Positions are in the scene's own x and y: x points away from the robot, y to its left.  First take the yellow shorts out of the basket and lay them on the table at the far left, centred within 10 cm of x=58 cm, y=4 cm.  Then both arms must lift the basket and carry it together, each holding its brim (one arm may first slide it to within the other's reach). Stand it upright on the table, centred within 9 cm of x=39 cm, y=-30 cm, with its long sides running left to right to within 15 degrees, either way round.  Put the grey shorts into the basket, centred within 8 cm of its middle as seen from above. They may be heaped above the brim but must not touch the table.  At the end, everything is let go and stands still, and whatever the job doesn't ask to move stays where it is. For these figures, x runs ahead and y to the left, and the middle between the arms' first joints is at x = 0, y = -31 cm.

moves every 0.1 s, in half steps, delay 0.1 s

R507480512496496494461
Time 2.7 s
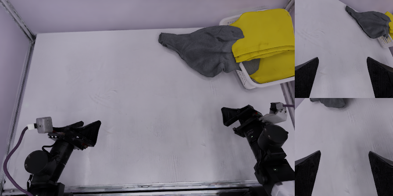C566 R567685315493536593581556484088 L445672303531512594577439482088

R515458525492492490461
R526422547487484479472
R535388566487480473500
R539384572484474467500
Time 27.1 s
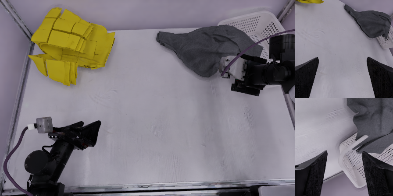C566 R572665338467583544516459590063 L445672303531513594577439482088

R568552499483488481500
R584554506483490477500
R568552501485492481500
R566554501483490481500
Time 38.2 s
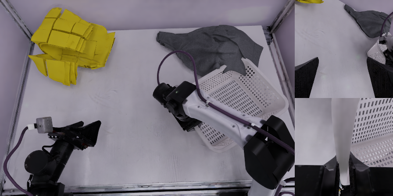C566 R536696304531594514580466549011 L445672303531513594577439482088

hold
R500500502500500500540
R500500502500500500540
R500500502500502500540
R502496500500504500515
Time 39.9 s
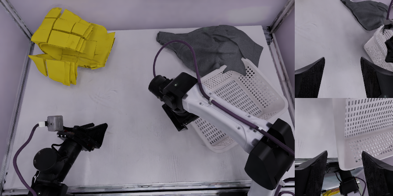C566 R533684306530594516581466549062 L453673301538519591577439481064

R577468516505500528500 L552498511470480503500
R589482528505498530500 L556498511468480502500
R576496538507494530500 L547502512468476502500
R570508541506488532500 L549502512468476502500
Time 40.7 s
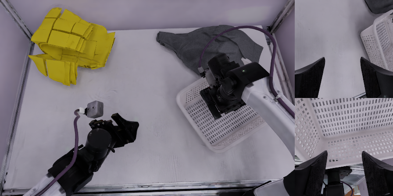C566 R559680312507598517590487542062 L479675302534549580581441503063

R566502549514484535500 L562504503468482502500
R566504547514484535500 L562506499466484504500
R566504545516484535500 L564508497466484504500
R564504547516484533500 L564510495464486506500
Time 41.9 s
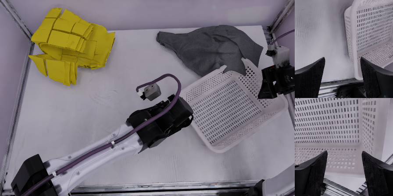C566 R599682332466590528589521541062 L519677304526582551581452535063

R523492521513488525500 L525514473470496509500
R517490521513488523500 L517512475474496509500
R521490521513490523500 L523508481476496507500
R523494517511492521500 L521510481478496507500
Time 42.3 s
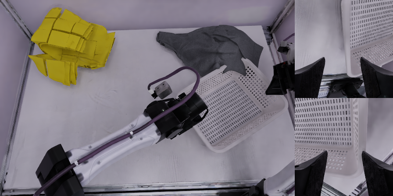C566 R606682336458585530586527544062 L526677303524587542581458541063

R515494513509494518500 L513512479480496509500
R508494510509494516500 L507508480484498507500
R504492510509494516500 L505506482486498507500
R505492512509494514500 L505506482486498507500
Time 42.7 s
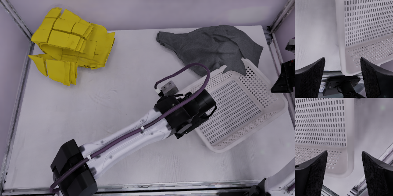C566 R610682338453583531584531545062 L530678303524590536581461544063

R509494512509494514500 L507506486486498507500
R510494510509496514500 L507508484486498507500
R504494508507496512500 L499508484490498508500
R498494504508496510500 L493506484492498508500
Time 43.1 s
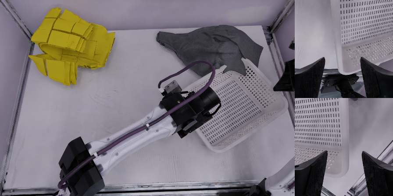C566 R613683339451581531583533545062 L533678303523592533581463546063

R492492506508496510500 L491504484494498506500
R492492506508496508500 L491504488494498506500
R492492506508496508500 L490502490494498506500
R494494506508496508500 L490502490494498506500
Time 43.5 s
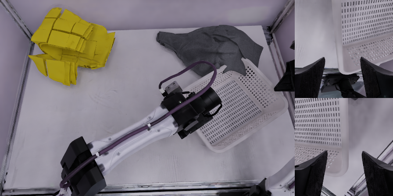C566 R613682339449580531582534546062 L533679302522592532581464546063

R494496506508498506500 L492502492496498504500
R498498504506498504500 L494504494
L496506494
L498504496
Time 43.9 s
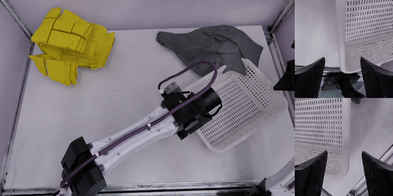C566 R612682340447578533581535548062 L532679301521593530581466548063

hold
hold
hold
hold
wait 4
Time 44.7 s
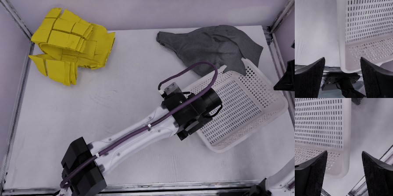C566 R612682340446577533580535548062 L532679301521593530581466548063

hold
hold
hold
hold
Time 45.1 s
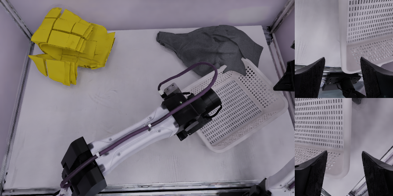C566 R612682340446577533580536548062 L532679300520593530581467548063

hold
R492512508 L504512510
R483526517 L507528516
R471542527 L509548524
R466546534 L513560527
R468538535 L511554525
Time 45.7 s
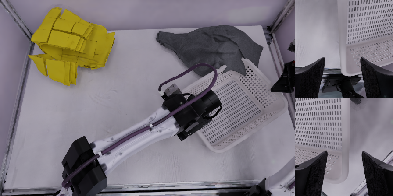C566 R610686340446577532580537547062 L533683301521593530581467548063

R474532533 L511548527
R481528529 L509536528
R481530523 L507532528
R485522519 L501528522
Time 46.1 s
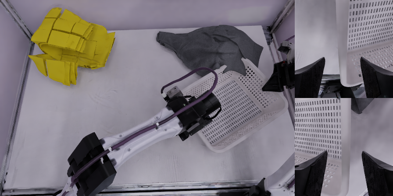C566 R606691344446577533580536548062 L535689303521593530581467548063

R485520517 L499528520
R487518515 L499524518
R485522513 L499524520
R483522513 L499526520
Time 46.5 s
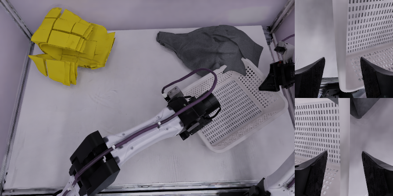C566 R605693345446577534580535548062 L536692304521593530581466548063

R483522515 L497528518
R485524513 L497528518
R490522510 L495522516
R492518508 L495516516
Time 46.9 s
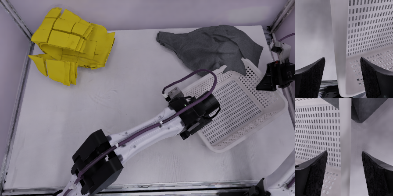C566 R603695346446577534580535548062 L536695305521593530581466548063

R494516506496500500460 L493512514500500502460
R494514504496500500460 L493510514500500502460
R494514504496500500460 L491512512500500502460
R494510504496500500475 L491512514500500502474
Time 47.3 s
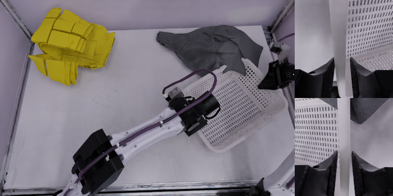C566 R603696347446577534580535548022 L536695305521593530581466548023

R494508504498500498479 L493510512500500502479
R498508504498500498488 L494508508498500502488
R498508502498498498488 L496508506498500502488
R498506502498498498488 L496508502498500502488
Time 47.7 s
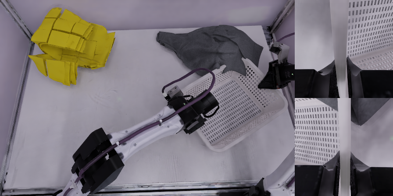C566 R602696347446577534581536547012 L536695306522593530581466547012

R498506500 L498506502
R498506500 L498506500
R498506500 L498506500
R500506500 L498506500
R500506498 L498506500
R500506496 L498506498
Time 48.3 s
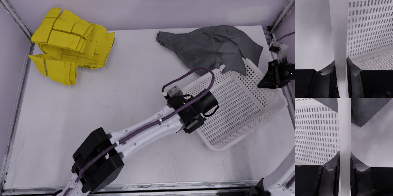C566 R602696348446577534581535547012 L536695307522593530581466547012

R500506496 L498506498
R498506496 L498506498
R498504496 L498506498
R498504496 L498506498
R498504496 L498506498
R498504496 L498506498
R498504496 L498506498
R498480496 L498482498
R498458496 L498460498
R480430493500502500490 L476432503500502502490
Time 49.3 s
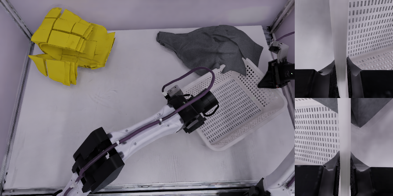C566 R602696348447578533581535547012 L536695307521593530581467548012

R462404492502506502490 L454404506502506500490
R447404485504512502490 L431406511504510498490
R435404481506516504490 L421408514506514494490
R431406475510520504490 L415418514508516492490
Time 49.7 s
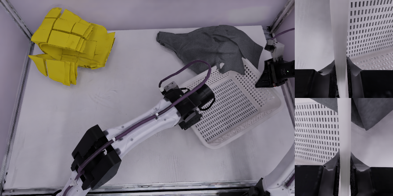C566 R598695347449581530582536545012 L530692308518595525584471546012

R437412481514522505490 L419430518510518492490
R435420485516524505490 L419442524512518491490
R432426491518524505490 L419448528512518491490
R426428492520524505490 L414452530514516491490
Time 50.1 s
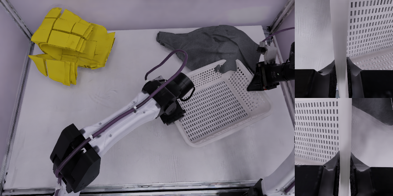C566 R588693341453582531586536536012 L516689310521596521588473539012

R442426501522520505490 L435450527514512491490
R440426501522520507490 L437450529516512491490
R438428501522520507490 L434450531518512491490
R426432496522522507490 L422454530516514491490
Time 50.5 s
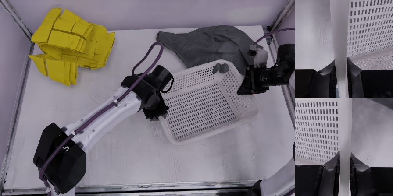C566 R578692338457583534589534529012 L504688313523596517591472532012

R440430501522518507490 L439450527516510491490
R438428505522518507490 L438450531518510491490
R436432503522520509490 L436450531518510491490
R424438494520522509490 L422452530518512491490
